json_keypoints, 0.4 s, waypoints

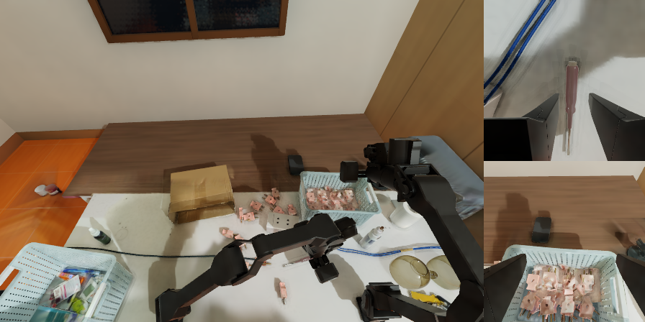R 351 -306 286, 78 1 -62, 1 -100 -2, 86. L 153 -152 43, 3 -6 -100, -96 -28 -1, 28. Camera -74 67 817, 66 1 -75, -2 -100 -3
{"right": {"points": [257.3, -307.6, 361.1, 350.8, -252.9, 287.1, 351.4, -358.9, 285.4]}, "left": {"points": [150.2, -144.6, 162.9, 130.2, -158.9, 43.0, 176.7, -145.5, 43.4]}}

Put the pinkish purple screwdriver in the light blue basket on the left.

{"right": {"points": [257.4, -307.8, 361.4, 350.9, -253.2, 287.4, 351.4, -359.1, 285.6]}, "left": {"points": [148.6, -134.2, 157.1, 129.0, -148.2, 37.1, 174.9, -135.9, 37.6]}}
